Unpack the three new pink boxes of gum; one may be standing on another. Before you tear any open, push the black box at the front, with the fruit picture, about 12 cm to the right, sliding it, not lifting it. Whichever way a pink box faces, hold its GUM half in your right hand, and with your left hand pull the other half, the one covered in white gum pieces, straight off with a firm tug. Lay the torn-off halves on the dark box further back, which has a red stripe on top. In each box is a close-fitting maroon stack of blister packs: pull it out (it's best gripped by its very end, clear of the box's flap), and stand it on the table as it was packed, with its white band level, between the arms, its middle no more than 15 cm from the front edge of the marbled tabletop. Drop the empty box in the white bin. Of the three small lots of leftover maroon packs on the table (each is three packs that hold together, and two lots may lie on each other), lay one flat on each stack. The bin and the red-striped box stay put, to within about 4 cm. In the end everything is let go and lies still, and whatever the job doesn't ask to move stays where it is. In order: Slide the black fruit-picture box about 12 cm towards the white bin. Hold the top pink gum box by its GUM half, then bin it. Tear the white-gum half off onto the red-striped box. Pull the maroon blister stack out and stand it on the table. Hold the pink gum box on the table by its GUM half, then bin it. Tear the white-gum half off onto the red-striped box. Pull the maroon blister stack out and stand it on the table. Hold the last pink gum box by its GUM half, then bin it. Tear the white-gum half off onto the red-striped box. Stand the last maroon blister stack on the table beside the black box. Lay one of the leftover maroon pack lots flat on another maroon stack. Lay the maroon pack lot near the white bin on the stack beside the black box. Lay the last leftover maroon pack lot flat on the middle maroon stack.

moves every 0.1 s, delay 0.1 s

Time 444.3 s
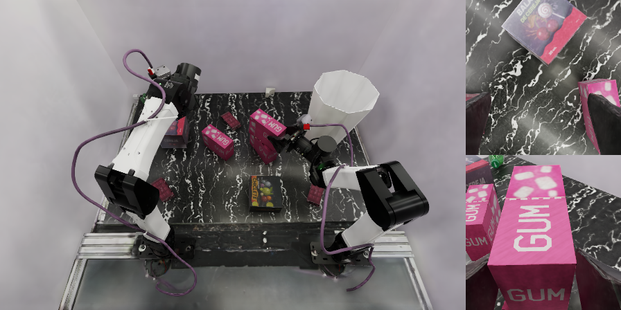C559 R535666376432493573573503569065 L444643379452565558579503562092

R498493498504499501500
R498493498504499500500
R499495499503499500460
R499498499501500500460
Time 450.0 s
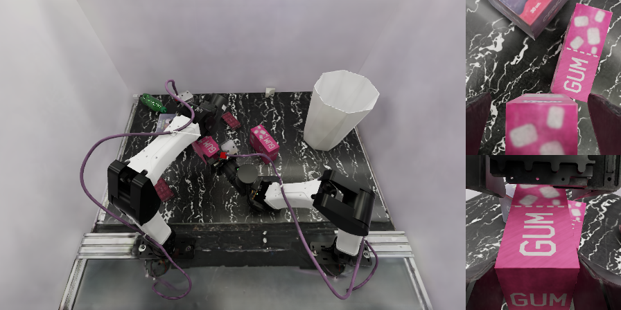C559 R475661353439490578579499561054 L458661372451565558578504562092

hold
hold
hold
hold
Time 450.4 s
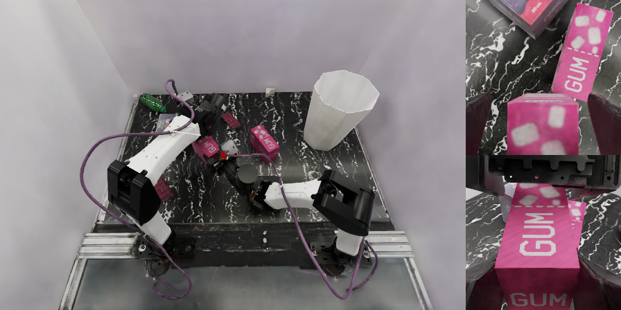C559 R475661353439490578579499561054 L458661372451565558578503562092

L501502500
L501502500
L501502500
L502504500501500498500
L503505500502500496500
L504507500503500494500
L504508500503499492500
L505508499504499490500
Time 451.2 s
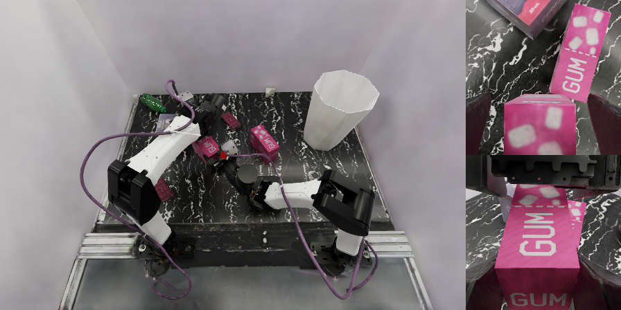C559 R475661353439490578579499561054 L458662373451565559578503562092

L505504499506499489500
L504501499505499490476
L503498499505500492476
L503496500504500493483
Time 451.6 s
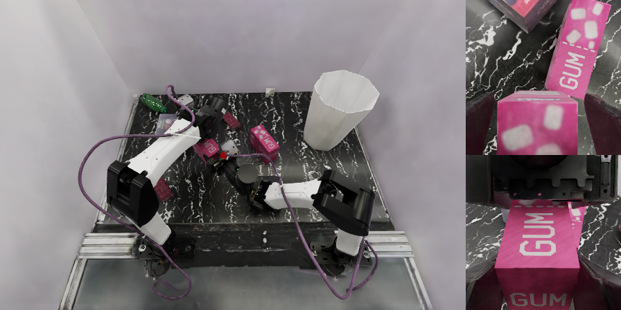C559 R475661353439490578579499561054 L459665372454566560578498562069

L502497499503500495500
L500497498503500495500
L500497498503500495500
L500497498502500496500
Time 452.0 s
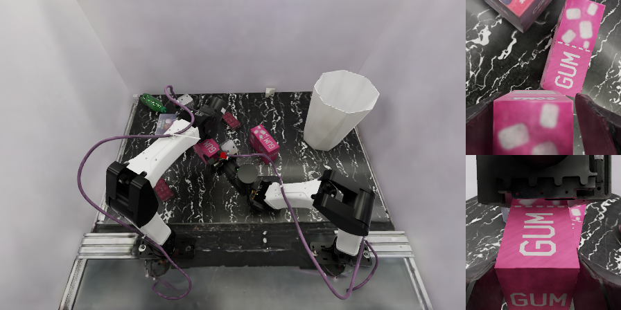C559 R475661353439490578579499561054 L460665372456566561578495562069

L500497500502499497460
L499500501501499499460
L499502501500499500460
L499502501500500500460
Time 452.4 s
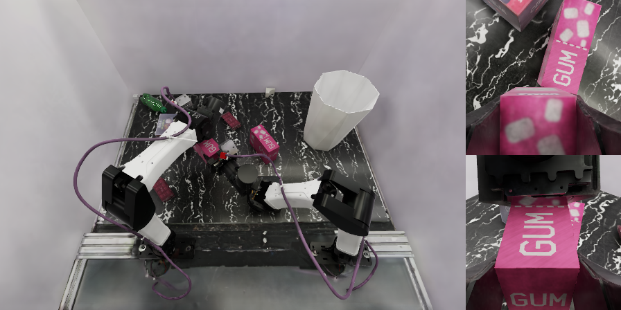C559 R476661353439490579579498561054 L460663372458566562578492562055

L499502501500500500460
L499501501500500500460
R508499488 L490501513
R518498477 L480500524
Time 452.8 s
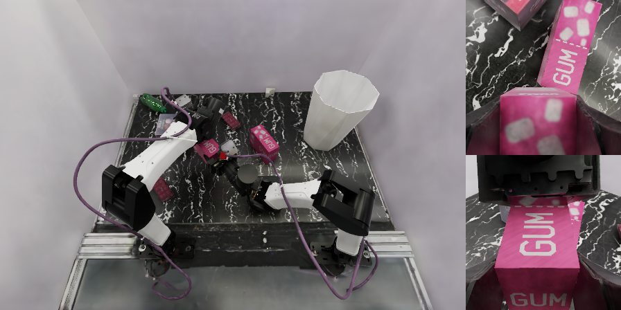C559 R476662353439491579579497561054 L460664372459567561578492562055

R527498467 L471499536
R523495468 L465495540504496504490
R518493474499501503490 L451489554509492508490
R513492482499502504490 L446482563513491509490
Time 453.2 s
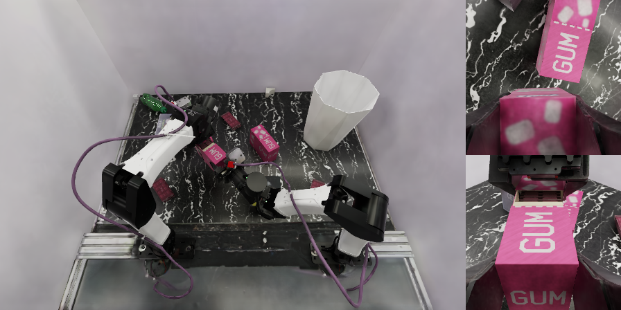C559 R482662345437491577578496563054 L459669373467576556581492558054

R513497489499503502490 L452480562511495509490
R510504495499503499490 L471483549509499507490
R507507499499503498490 L480482545507506506490
R504506501499503498490 L482482543506512506490
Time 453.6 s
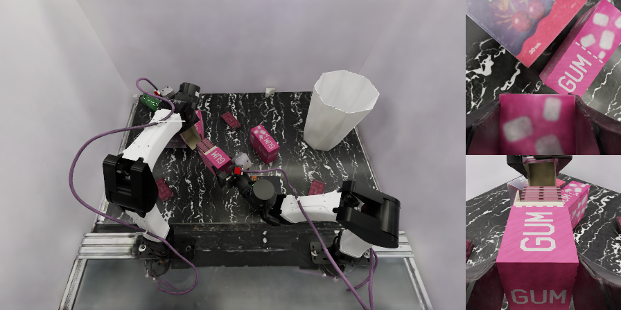C559 R484659340438489577578499563054 L444667387459571557576493564053

R503504502 L482480543505518505490
R502504501 L485480540505523505490
R502504501 L492485531501528506490
R501504500 L497489526499531507490
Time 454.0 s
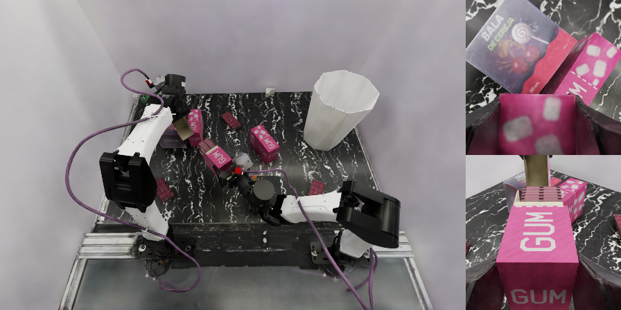C559 R485659341439489578579500561054 L436663396465568565584492554053

R501504500 L498489526499532507490
R500504499 L496489527500532507490
R500504500 L496489527500533507490
R500504500 L496490526500533507490
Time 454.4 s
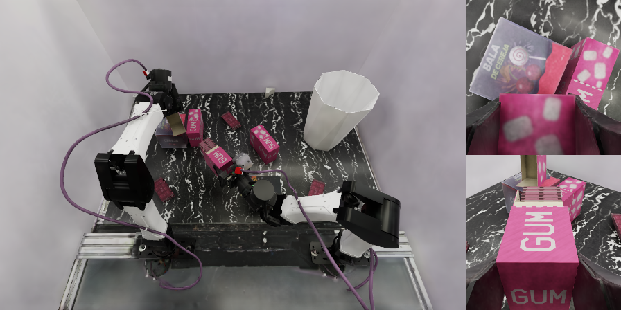C559 R485659341439489579579500561054 L431660401479568571595496532053

R500504500 L496493528501530506490
R500503500 L496498527501526505490
R500503500 L497502525501522504490
R500502500 L500503522501518504490
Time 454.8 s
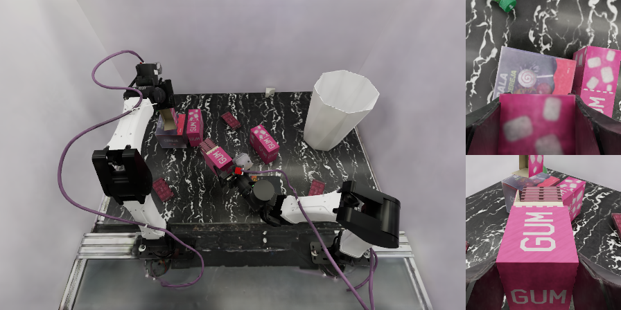C559 R485660341439489579579500561054 L427659407491567573599499513053

R500502500 L501502520502514503490
R500502500 L502500518502510502490
L502499518502508502490
L500499518503507502490
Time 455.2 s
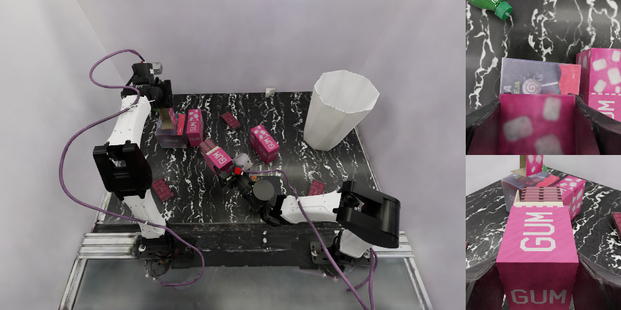C559 R485660341439490579579499561054 L425661410496568573600500506053

L500501517502506502490
L499502515502506502490
L500501515502505502490
L502499513502505501490
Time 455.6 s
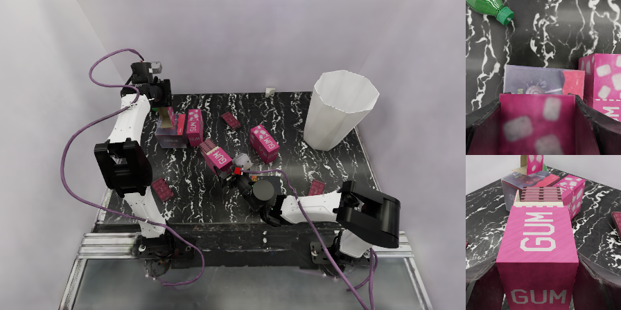C559 R485660341439490579579499561054 L424662412496568573600500505053

L503497512503505501490
L504496511503505501490
L504496511503505502490
L504497510502505502490
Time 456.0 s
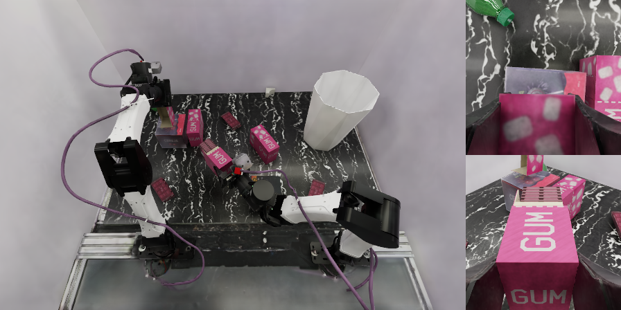C559 R485660341439490579579499561054 L424662412497568573600500505053

L504497509502504501490
L504499506501503501490
L503500503
L502499501
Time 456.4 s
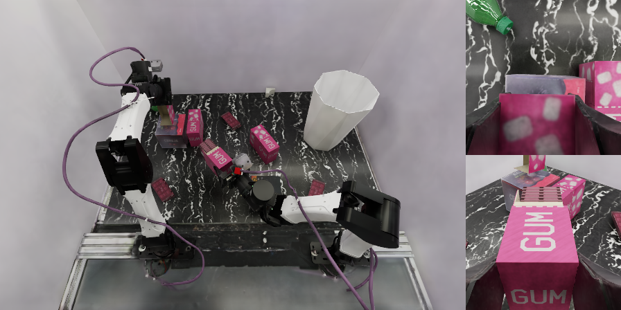C559 R485660341439490579579499561054 L424662415498567575600501501053

hold
hold
hold
hold
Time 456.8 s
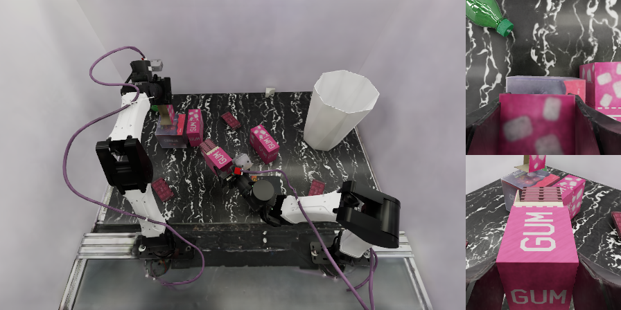C559 R485660341439490579579499561054 L424661415498566575600501501053

L500501500502500500490
L500501502505500500490
L500502503507500500490
L500503502508500500490
L500498501508500500490
L501491500509500500490
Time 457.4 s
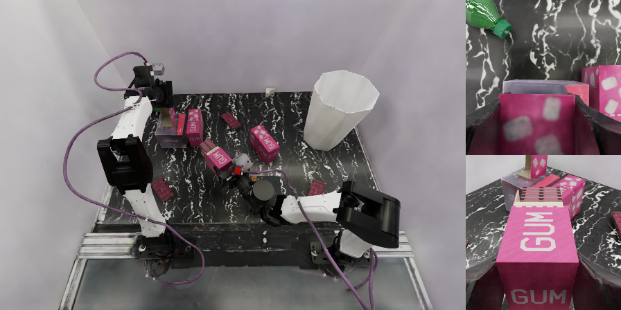C559 R485660341439490579579499561054 L424667416498564576600501501053

L501491499507500500490
L501496497505500499490
L501497497504500499490
L501501495
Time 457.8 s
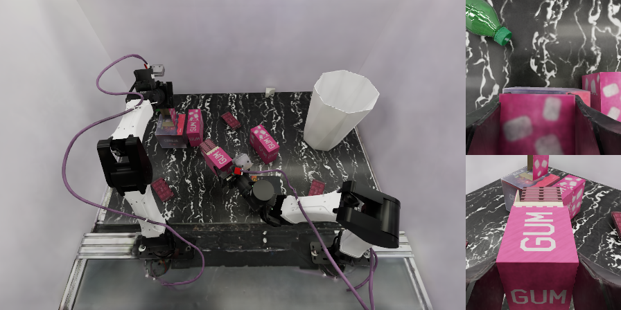C559 R485660341439490579579499561054 L424667418498561580600502501053

L502500494
L502500494
L502500493500500499526
L502501493500500499526
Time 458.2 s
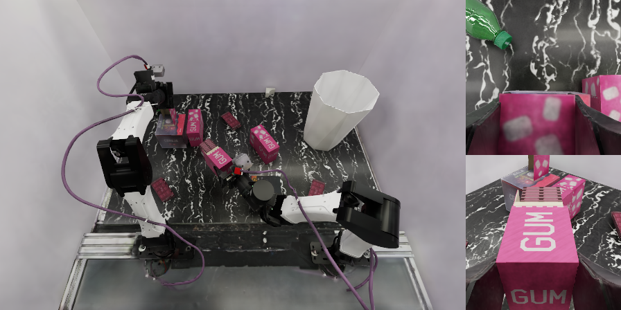C559 R485660341439490579579499561054 L424667418498559581600502501054

L502501493500500499524
L502499493
L502496494
L501490497
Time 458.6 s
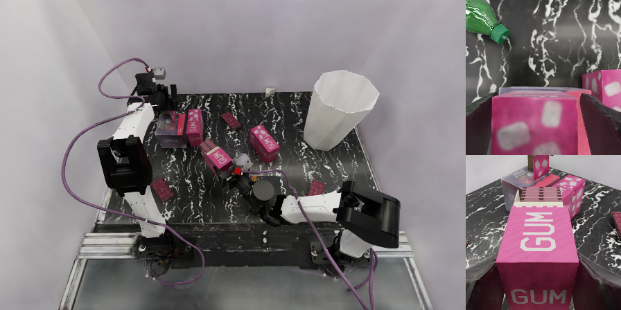C559 R485660341439490579579499561054 L425670416499561579600501500078

L500488499
L500481495
L500477490
L501469481
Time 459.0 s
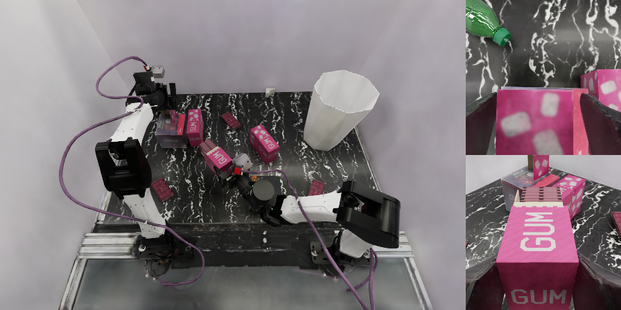C559 R485660341439490579579499561054 L425665416499558582600501500078

L502461474498499500500
L510466468494494499506
L519473466491490499506
L521488467488487499505
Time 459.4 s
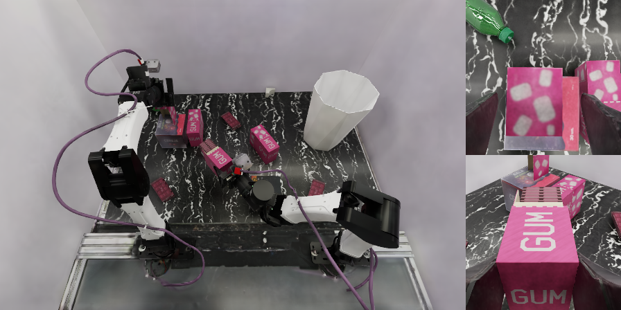C559 R485660341439490579579499561054 L426652408497557582600501503083

L526501465484485498500
L524507463482481498500
L518508464483480499500
L518506462484479499500
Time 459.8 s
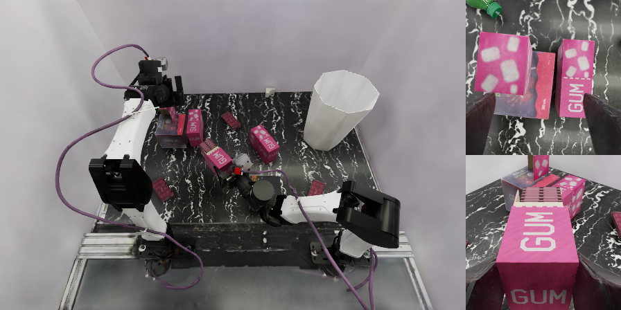C559 R485660341439490579579499561054 L438650400491566575599499512083

L519508460484478499500
L515508462485479499500
L517510462485479499500
L517515461485478499500
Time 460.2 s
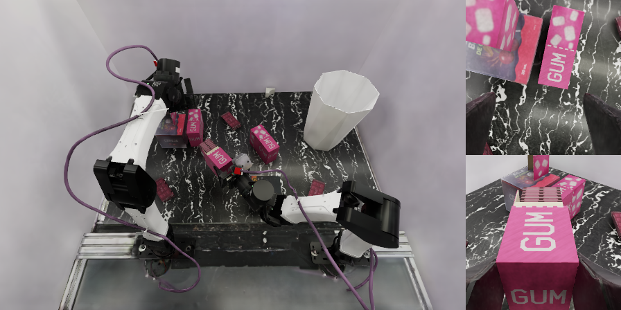C559 R485660341439490579579499561054 L446649390484574566597498526083

L516518463485479499500
L518524463484479499500
L518527463484478499500
L516528466484479500500
